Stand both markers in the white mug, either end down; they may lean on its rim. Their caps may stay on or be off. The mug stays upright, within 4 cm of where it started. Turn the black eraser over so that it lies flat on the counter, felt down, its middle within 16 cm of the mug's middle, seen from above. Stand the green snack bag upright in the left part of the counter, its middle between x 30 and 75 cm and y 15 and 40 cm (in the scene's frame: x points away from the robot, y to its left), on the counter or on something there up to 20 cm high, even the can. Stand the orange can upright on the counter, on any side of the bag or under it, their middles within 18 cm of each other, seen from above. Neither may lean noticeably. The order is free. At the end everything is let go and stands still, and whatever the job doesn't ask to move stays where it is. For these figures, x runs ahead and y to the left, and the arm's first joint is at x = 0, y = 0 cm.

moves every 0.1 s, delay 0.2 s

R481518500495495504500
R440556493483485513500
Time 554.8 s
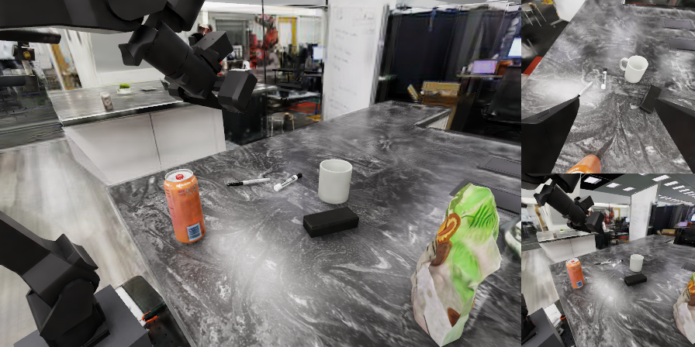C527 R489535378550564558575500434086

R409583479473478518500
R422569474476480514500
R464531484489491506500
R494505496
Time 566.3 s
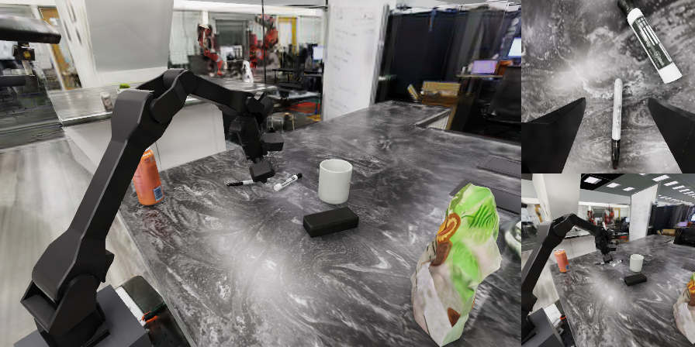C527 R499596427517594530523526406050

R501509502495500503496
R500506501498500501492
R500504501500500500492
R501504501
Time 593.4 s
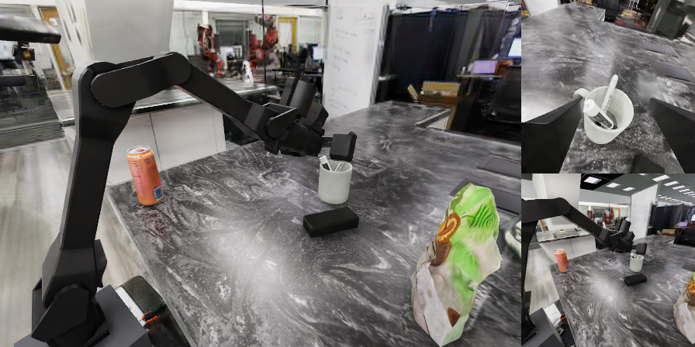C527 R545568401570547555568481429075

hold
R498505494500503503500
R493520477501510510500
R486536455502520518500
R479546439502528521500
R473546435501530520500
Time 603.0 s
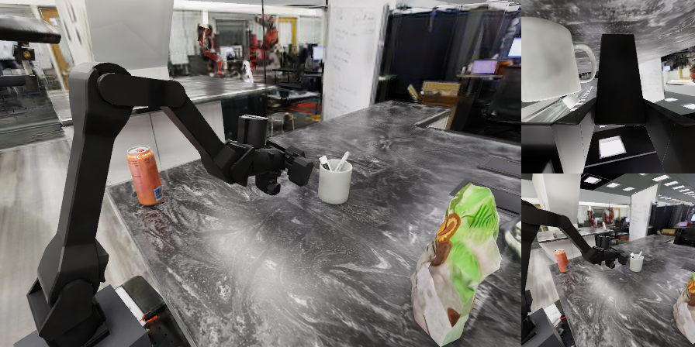C527 R524575413566525571427498568043

R499512501
R497509497497500502500
R495507494495499505500
R493508493494499506500
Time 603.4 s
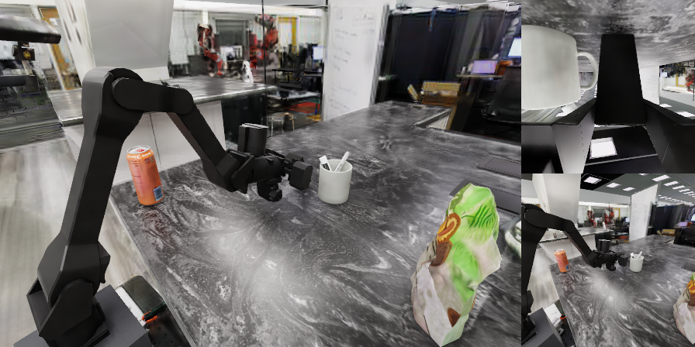C527 R523580413566525571427495569043

R493509493493500506500
R493510493492500506500
R493511493492500507500
R494511492493500507500
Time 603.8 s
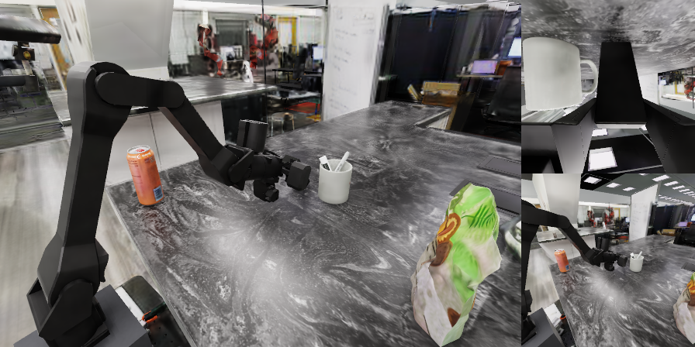C527 R521581411563536569427495568043

R494512492493500507500
R494512493493500506500
R494513494493500506500
R494514493492501507500
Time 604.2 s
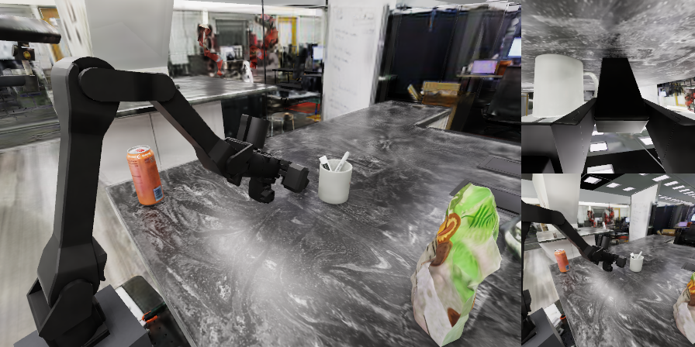C527 R519584408560545566427495568043

R495514493492501507500
R495514494492500507500
R495514494493500507500
R495515493492500507500
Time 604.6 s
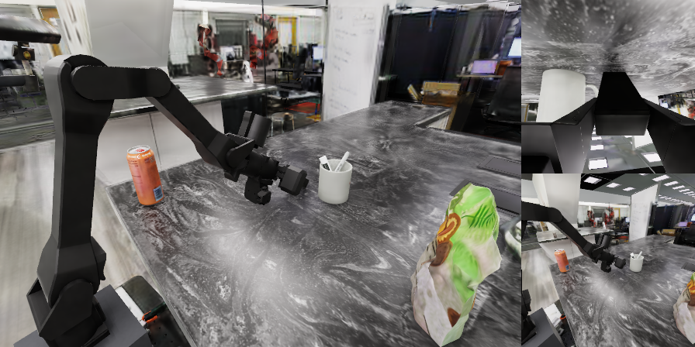C527 R517587406556556562428496569044

R496514494492500506500
R496515495492500506500
R496515495493500507500
R497514495493501507500
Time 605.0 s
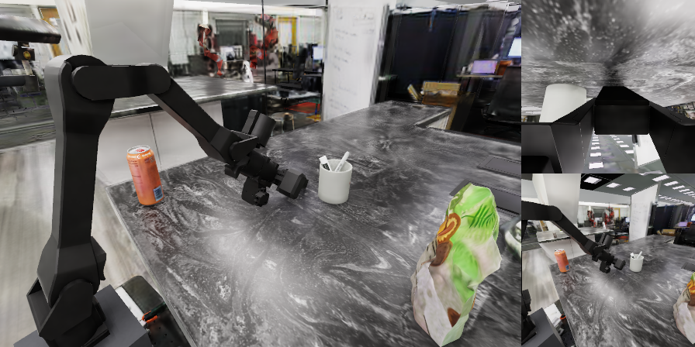C527 R515592404550567555428496569044

R497514495493501506500
R497515495492500506500
R497515496492500507500
R498514496493500507500
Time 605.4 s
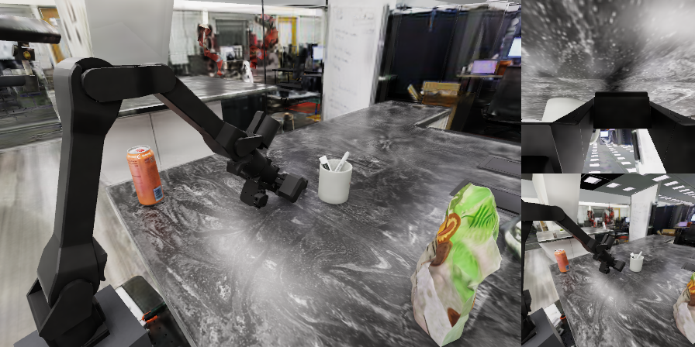C527 R514596403544575549428497570044

R498514497493500506500
R499510497495501504522
R499505498498501502522
R500502498499500501513
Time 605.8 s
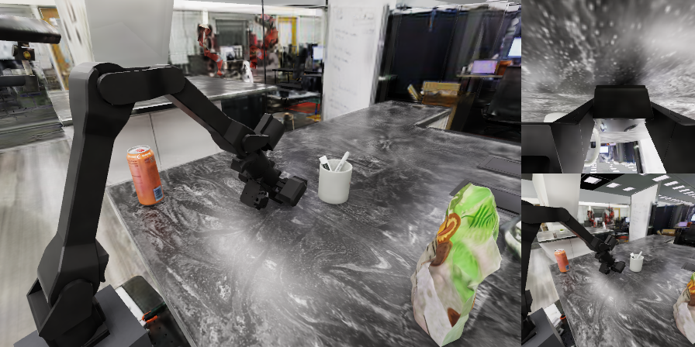C527 R513600402539582543428497570048

hold
hold
hold
hold
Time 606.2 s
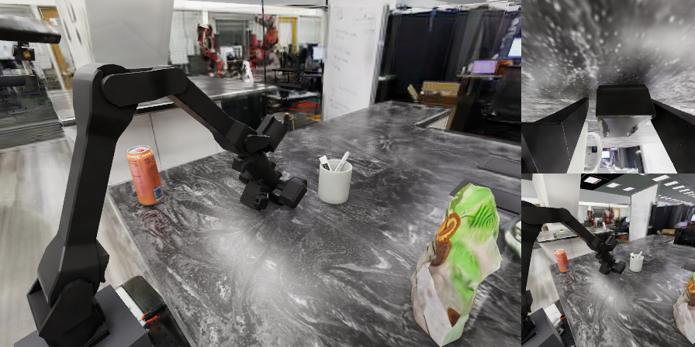C527 R513601401538583541429498570065

hold
R499495500497500503521
R499489499494500505521
R499485499492500507511
R500488499494500506500
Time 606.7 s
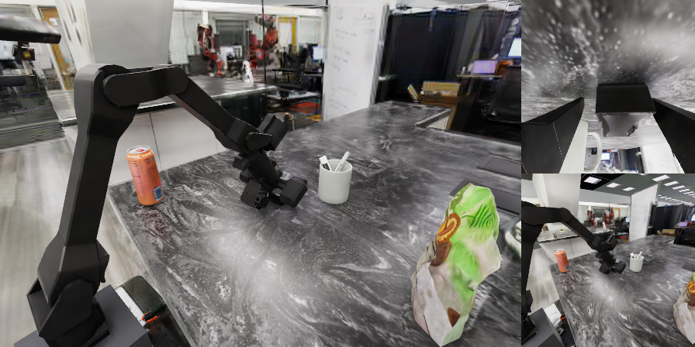C527 R513599401534586537429498570088

R500488499494500506500
R500487500493500506500
R499485500492500507500
R499488499494500505500
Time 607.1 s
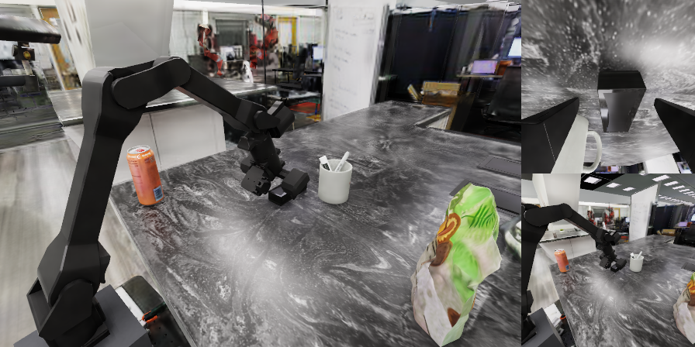C527 R513594401527592529429498571086

R499494500503522509500
R500499500511544514500
R500500500515556517500
R500500500515555516500
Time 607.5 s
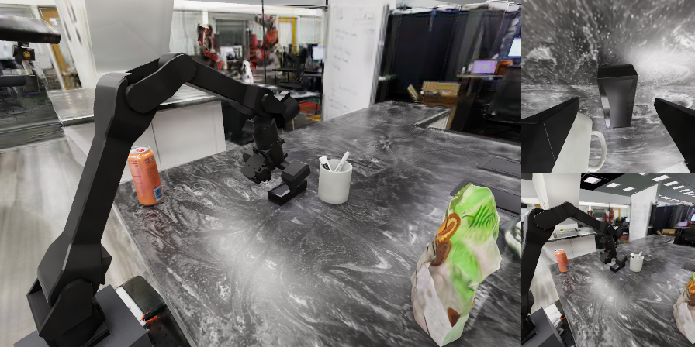C527 R512591401522595524453489588086

R500499500515555516500
R500500500515556517500
R500500501515555516500
R500499501515555516500
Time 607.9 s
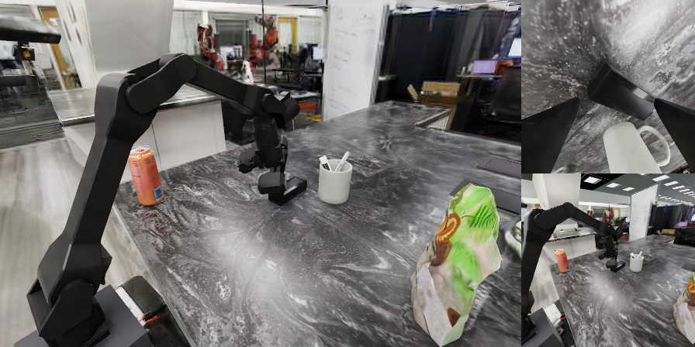C527 R512591401522595524531470590086

R500500500509533510500
R500500500503511503500
hold
hold
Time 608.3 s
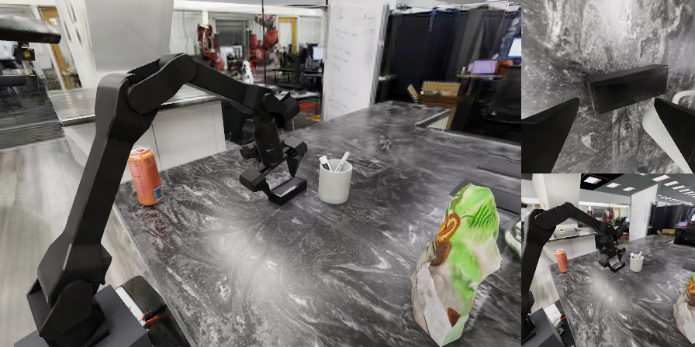C527 R512591401522595524574468559086

hold
R505496497501503500500
R520489487504511499500
R539480471508522498500
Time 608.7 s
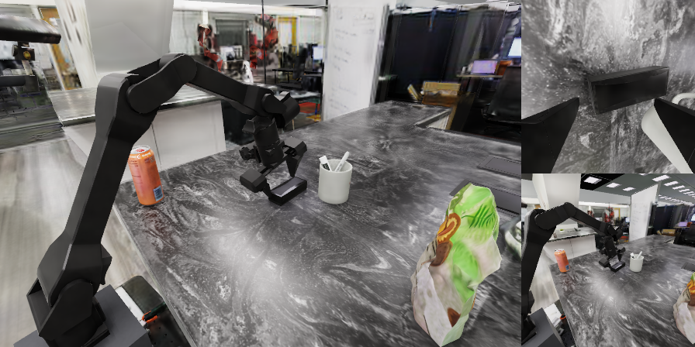C527 R513591401522594524573467560086

R555470453512532497500
R564461437515539496500
R566455423518544494500
R562452411519546493500
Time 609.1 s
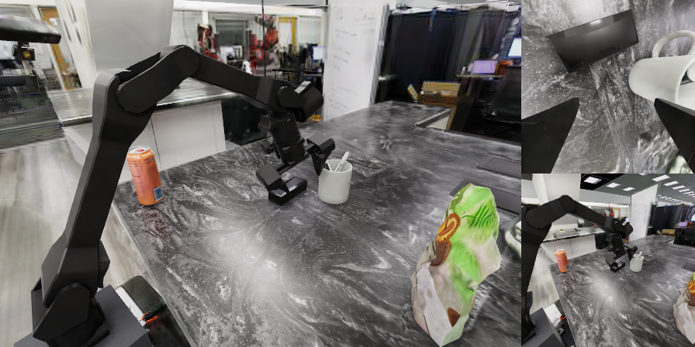C527 R529583387534591525587460529086

R554451403520546492500
R542451402520544491500
R530455406518539491500
R519461420516532491500
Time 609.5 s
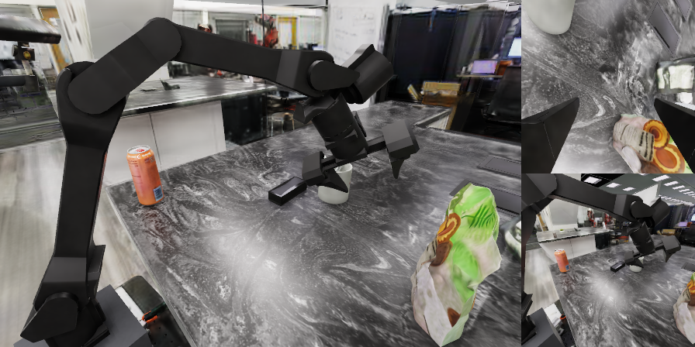C527 R555562347560578515574452453086

R510469437512525492500
R504482462507515495500
R501494485503506498500
hold
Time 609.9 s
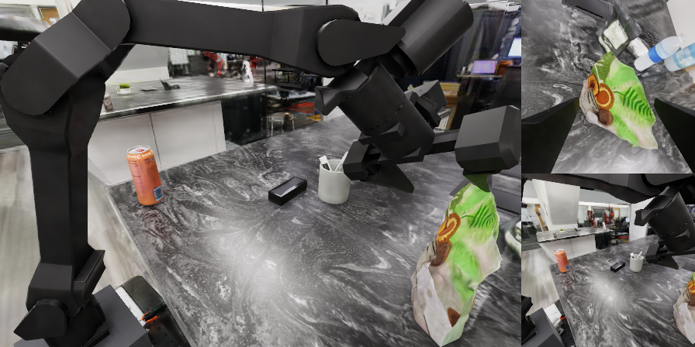C527 R561549321572570503546456423086

hold
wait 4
R504503498499494502500
R508507496499489504500
R507508496499490503500
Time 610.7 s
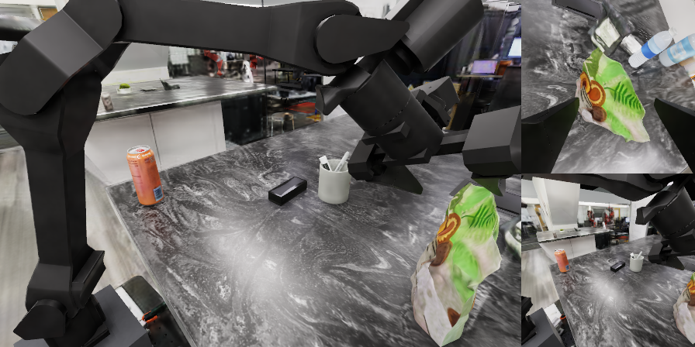C527 R561549320572569503546456423086

R507508498500490503500
R508509500500488504500
R507508499500490503500
R507509500500490503500
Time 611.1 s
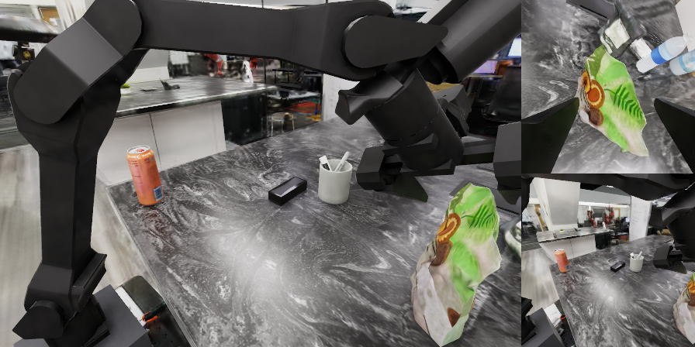C527 R565553319566573516561460432086

R508510502500487503500
R506508501499489503500
R506508502499490503500
R507509504500489504500
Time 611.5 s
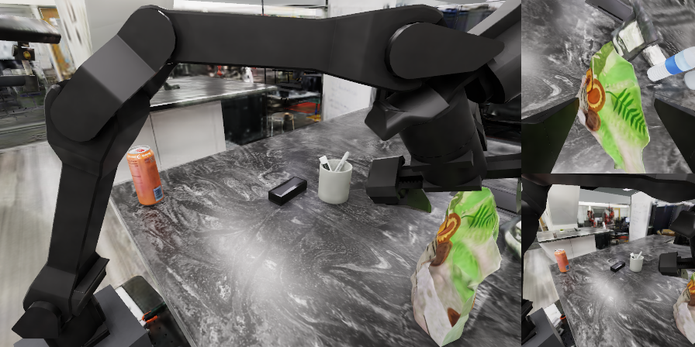C527 R567556319561576524571462441086

R506509504500490503500
R504506502500495501500
R504504501
R502502501500500500460
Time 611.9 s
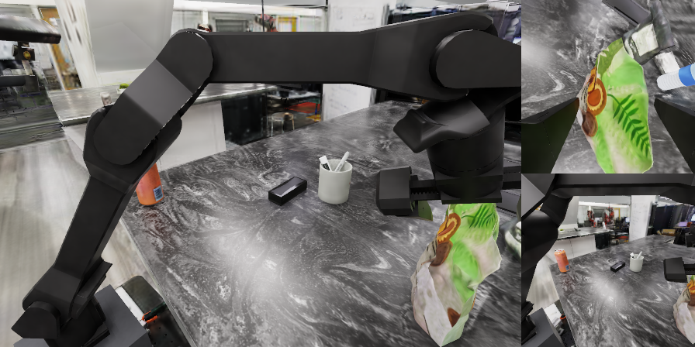C527 R569559320554578532580465450086

R501501501500500500460
R500500500500500500460
R500500500500500500460
R500501500500500500464
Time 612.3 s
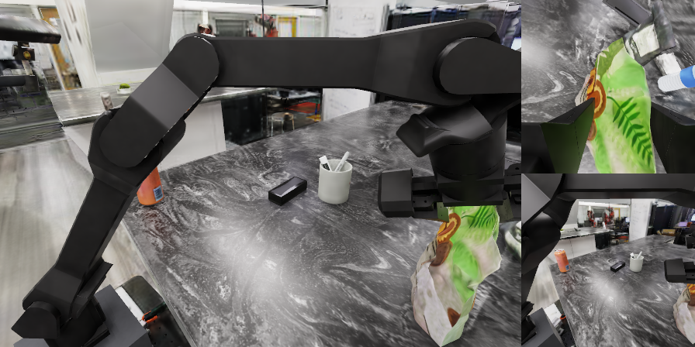C527 R570560320554578532580465451036

R500501500500500500470
R500501500500500501473
R500502500500500501474
R500501500500500500475
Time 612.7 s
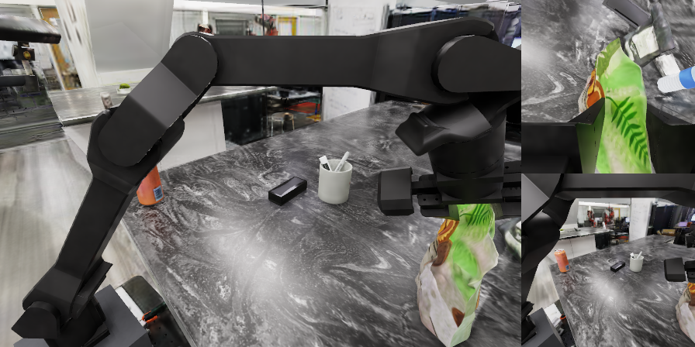C527 R570560321554578533580465451026

R500501500500500500475
R496497499
R491493500
R488490499
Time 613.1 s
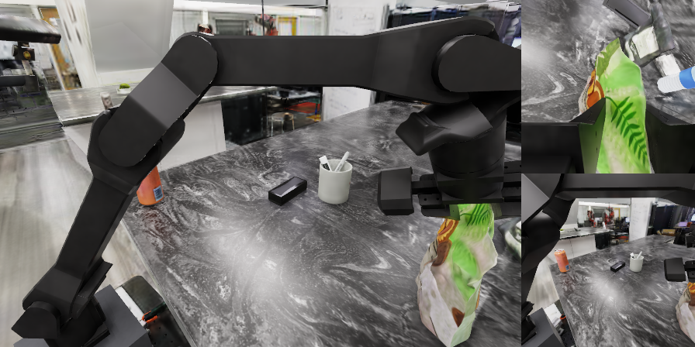C527 R570560321554578533580465451025

R490490499
R491489499
R490488500500500499478
R489486499500500499479
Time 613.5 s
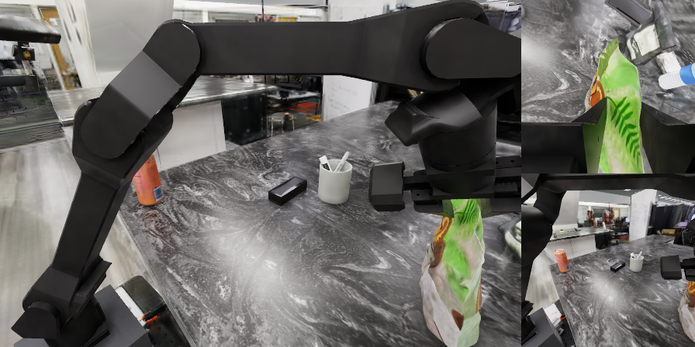C527 R566557320553579532580466450022

R491488500500500499480
R495492501
R499496500
R500497500
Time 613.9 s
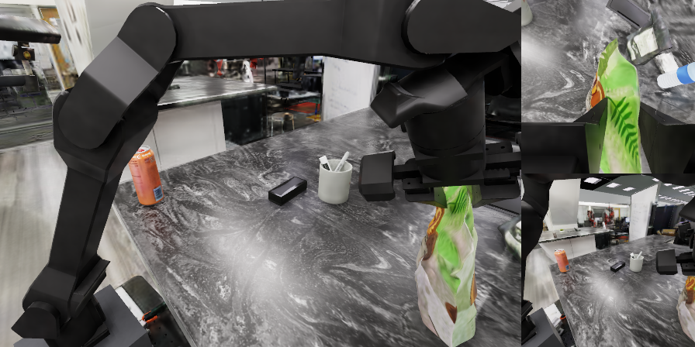C527 R563554320553578532580466450021

R500496500
R500497501
R500496500
R500498500
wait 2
